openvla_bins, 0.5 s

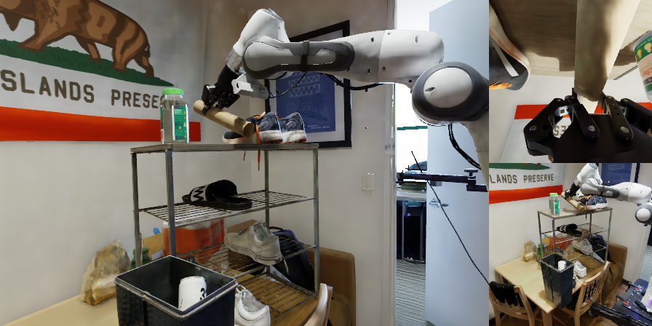R -113 -169 915, -54 64 54, -68 5 -73, 40. Camera 606, -2 -100 -4

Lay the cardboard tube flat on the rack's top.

109 181 150 116 130 114 0
